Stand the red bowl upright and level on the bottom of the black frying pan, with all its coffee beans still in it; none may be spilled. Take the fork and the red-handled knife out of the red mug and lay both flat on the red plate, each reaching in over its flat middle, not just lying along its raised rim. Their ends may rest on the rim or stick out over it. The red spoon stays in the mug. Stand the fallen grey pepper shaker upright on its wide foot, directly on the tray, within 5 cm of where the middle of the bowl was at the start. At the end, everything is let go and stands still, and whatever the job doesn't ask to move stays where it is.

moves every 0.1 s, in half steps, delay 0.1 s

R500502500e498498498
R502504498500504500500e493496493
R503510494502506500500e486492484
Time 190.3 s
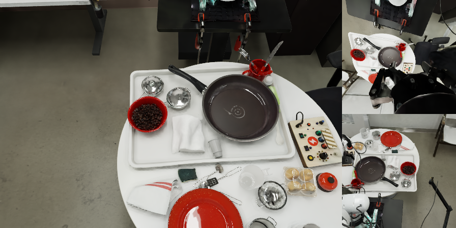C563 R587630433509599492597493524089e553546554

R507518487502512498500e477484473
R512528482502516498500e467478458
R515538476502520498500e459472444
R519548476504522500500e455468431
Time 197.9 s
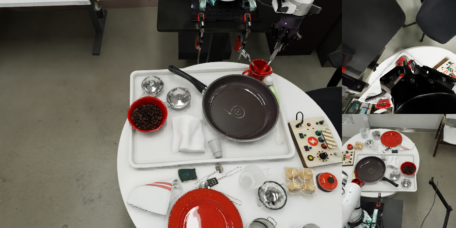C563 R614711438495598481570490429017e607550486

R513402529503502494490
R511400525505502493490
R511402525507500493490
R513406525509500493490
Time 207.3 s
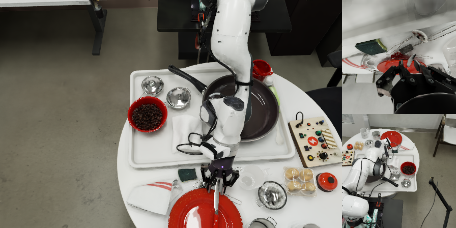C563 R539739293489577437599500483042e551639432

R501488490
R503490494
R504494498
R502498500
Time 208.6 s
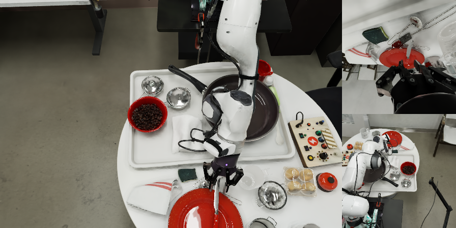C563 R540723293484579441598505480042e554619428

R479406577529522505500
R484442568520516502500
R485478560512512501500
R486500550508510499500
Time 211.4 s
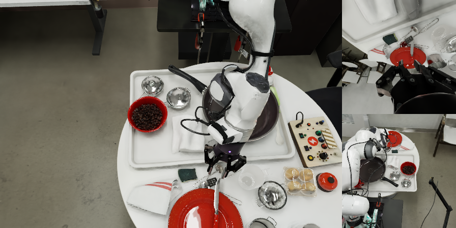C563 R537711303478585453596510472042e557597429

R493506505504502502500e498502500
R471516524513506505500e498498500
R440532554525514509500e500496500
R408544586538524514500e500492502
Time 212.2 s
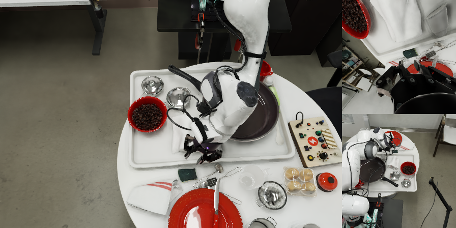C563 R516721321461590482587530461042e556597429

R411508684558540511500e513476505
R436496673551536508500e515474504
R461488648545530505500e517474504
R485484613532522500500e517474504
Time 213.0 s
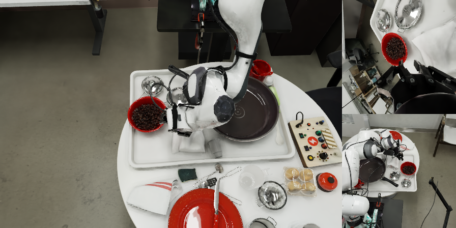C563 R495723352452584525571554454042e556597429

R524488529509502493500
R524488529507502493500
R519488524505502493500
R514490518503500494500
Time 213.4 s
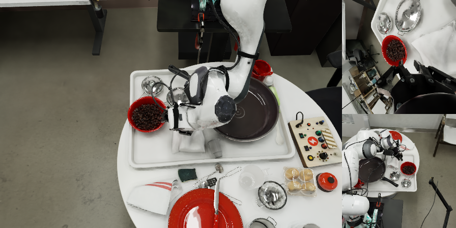C563 R497722355453584527571554455042e557596429

R508492513
R501496508
hold
R500504498
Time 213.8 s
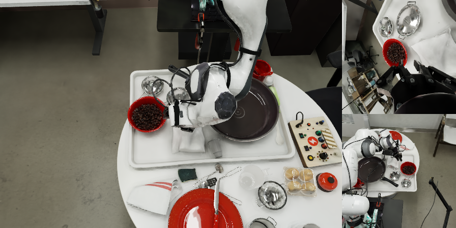C563 R498721357455585529572553455042e557593430

R499506494
R499506492
R499504492
R499504492
R499504492
R499504492
R499504492
R486530502
R471554512
R469556514
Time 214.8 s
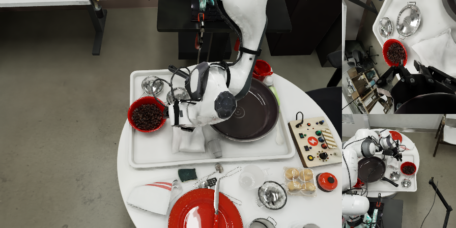C563 R497722357455585528572553455042e557594429

R462566519
R460568517
R465558510
R468548506
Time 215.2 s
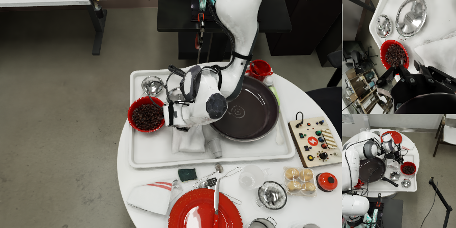C563 R493731361456585528572553455042e555598429

R476534499
R481526494
R485518492
R489512491
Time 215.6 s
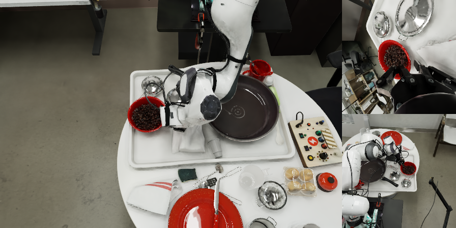C563 R491735362456585528572553455042e553601428

R489510491500500502460
R489508493500500502460
R489508495500500502461
R490508497500500502471
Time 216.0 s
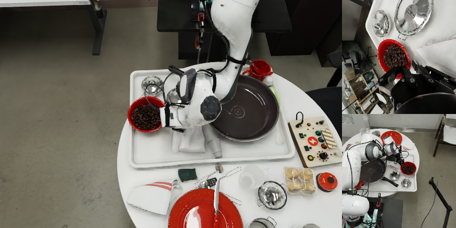C563 R491735362456585528572553455020e553602428

R490508497500500502480
R492504497500500502489
R496502498500500502493
R498502500502500502493
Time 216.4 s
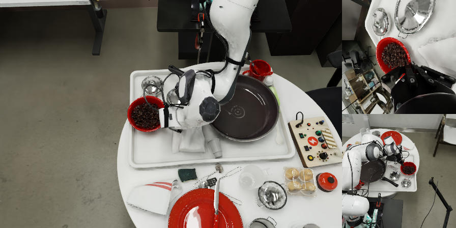C563 R489736361455585528572553455007e553603428

R500502502502500500493
R500502504
R500502504
R500502504
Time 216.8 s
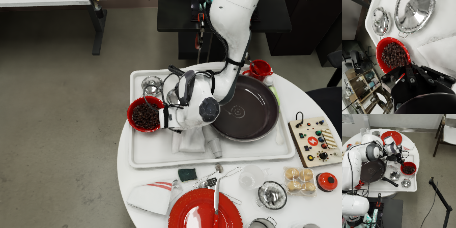C563 R489736361455585528572553455007e553603428

R500502504
R500486504
R500470504
R500434504
R500400504
R503366506
R505342511
R508370519
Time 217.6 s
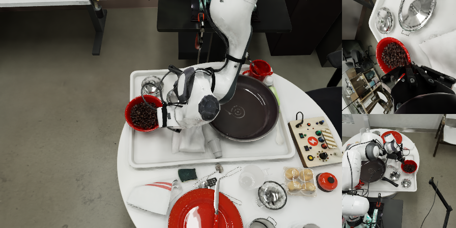C563 R488726358455585527572552455007e553598429

R513408525
R515444528
R513468529
R513474525
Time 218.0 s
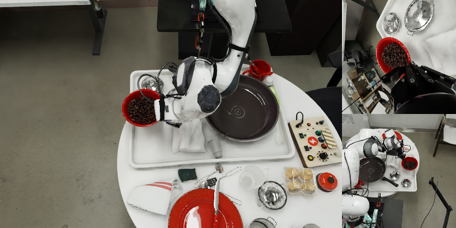C563 R488718359456586528572552454007e553590431

R510470519
R508470515
R504476516
R502488516
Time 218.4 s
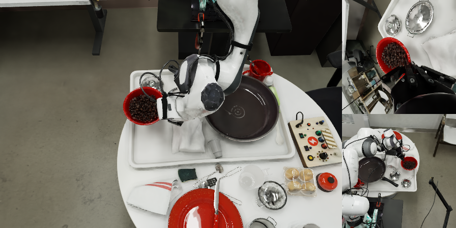C563 R489715360455585528573553456007e554588431

R499498512
R499506506
R498508500
R498506496
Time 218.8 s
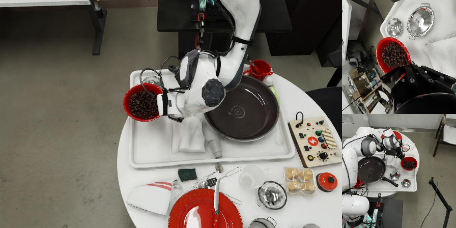C563 R490714362456585529573553456007e555586432

R497504492
R499504492
R499504492
R499504492
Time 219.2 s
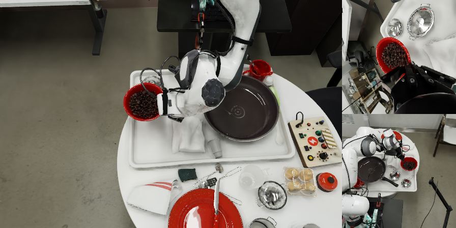C563 R490714362456585529572553456007e555586432

R499504492
R497504492
R497504492
R497504494
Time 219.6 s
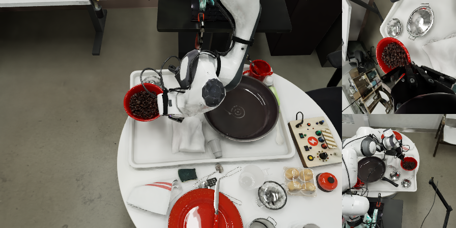C563 R490714362455585529572553455007e555586432

R497504494
R498504496
R498504496
R498504498
hold
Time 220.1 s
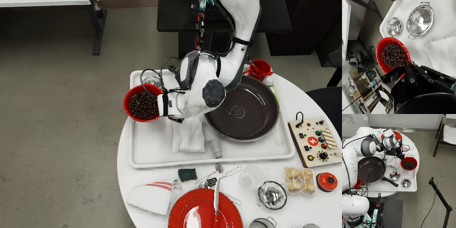C563 R490714361455585528572553456007e555586432

hold
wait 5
R529498505
R557500507
R586500510
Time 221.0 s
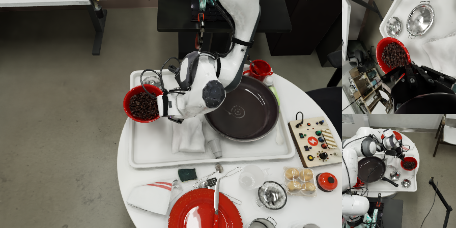C563 R490715361455585528572553455007e556587432

R607498515
R615496522
R588490526
R584486532
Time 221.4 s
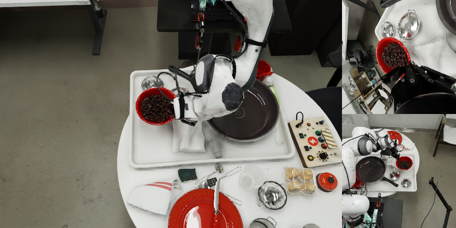C563 R505717359454584527572553456007e562586432

R585482534502502496493
R597482537501504494493
R581482535503502494493
R587482536503502496493
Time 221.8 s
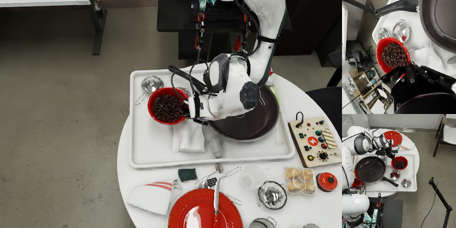C563 R515717360454585526572553455007e567584433

R593482537503504496493
R603484538503504496493
R585484538503504496493
R587482540505504495493
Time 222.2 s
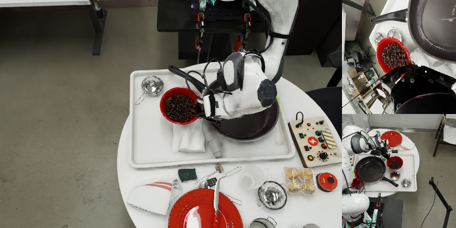C563 R527717361455586525573552455007e571582434

R590482542505504495493
R600482542505504495493
R583482540505504495493
R588482542505506495493
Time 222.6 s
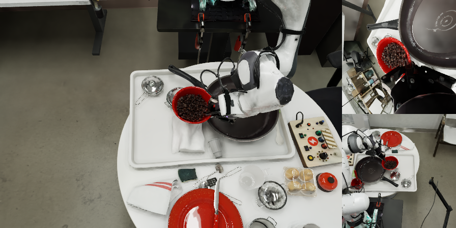C563 R538717362455586524573551455007e575581435

R592482543507506495493
R602482544507506495493
R583482540507506495493
R585482540505506495493
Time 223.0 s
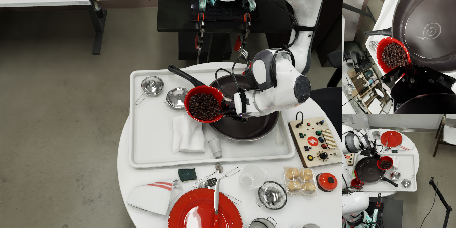C563 R550717363455586524573551455007e580580436

R589484540505506495493
R600484540505506493493
R581484541507506495493
R583484538507506495493
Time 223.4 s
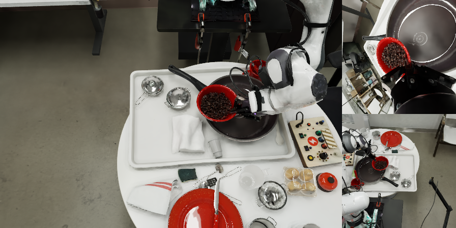C563 R562717365456586524574550455007e584580438

R585488538507506495493
R591500535505506495493
R593510533505506495493
R584528530508504497493
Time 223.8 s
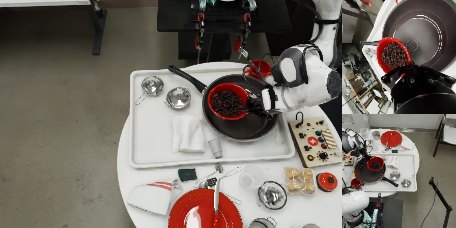C563 R573718367457587524574549455007e587580439

R574546527508504497493
R557566523508506499493
R545578519506506499493
R532572514506506499493
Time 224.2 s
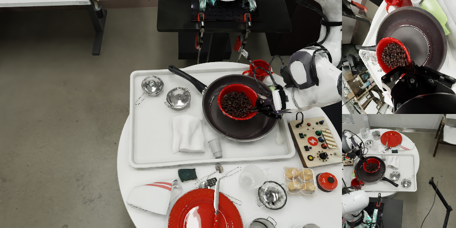C563 R581724369457587524574549455007e590584438

R524560511506504497493
R519542508504504498493
R519530506503504496493
R519518506503504496493
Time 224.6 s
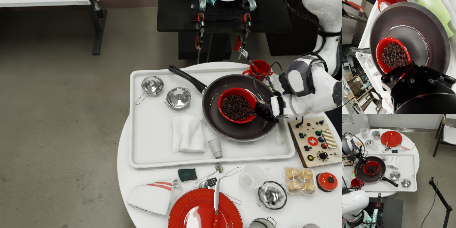C563 R582734370456586526574551455007e592591436

R519510506502504496493
R517506508503504496527
R517504510503504496527
R517502510503504496525
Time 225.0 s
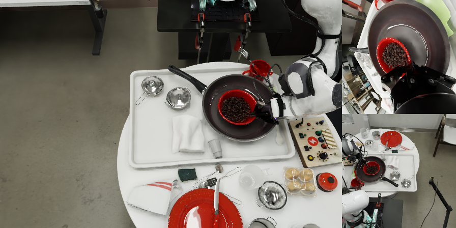C563 R582734369456586525574551455017e592593436

R516504512503504496517
R514504514503504496508
R510504513
R505502509
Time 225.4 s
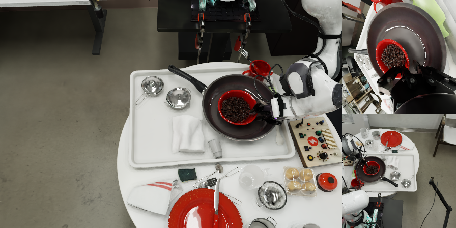C563 R584735369458587526574549454034e592593436

R501500508
R498498504
R498498504
hold
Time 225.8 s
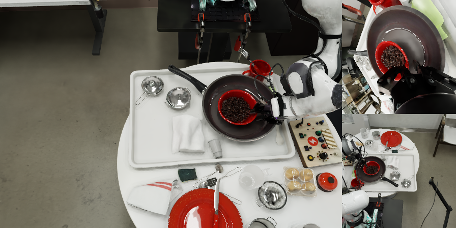C563 R584735370459587527574550454034e592593436

hold
R509476495
R519454488
R521424491500492496524
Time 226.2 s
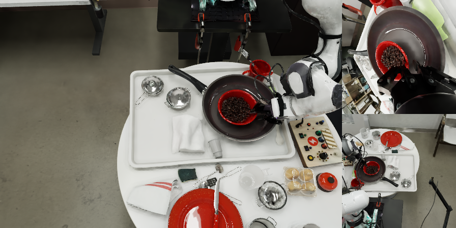C563 R584735370458587528574550454034e592592436

R520402496499484492524
R510372513498474486521
R498350531500466484512
R491336541498460480500
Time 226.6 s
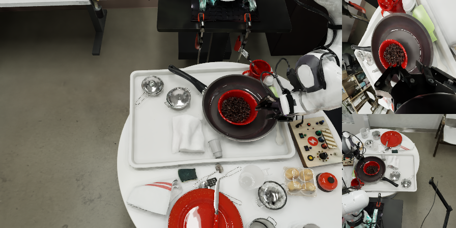C563 R588720368461589524580546463058e591581440

R490332548495456478500
R491378543496466482500
R490426535495478489500
R489470524495488493500
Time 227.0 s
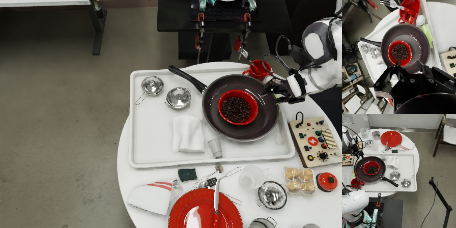C563 R588700372465592519589539476058e587565448

R489496511494492497500
R490504503494494499500
R492502497494494499500
R494496497494496499500
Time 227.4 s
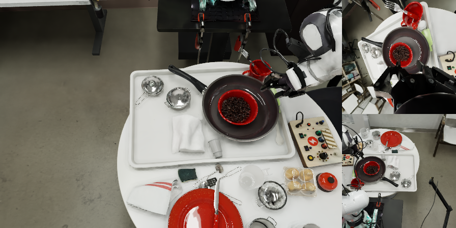C563 R587700374465592518590538479058e585561451

R496492497
R498490498
R502492500
hold
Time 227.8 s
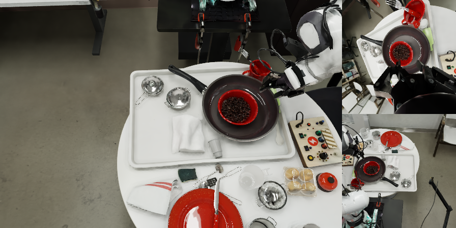C563 R587699374466593515591537480058e584560451

hold
R500504500
R498504498
R500504498
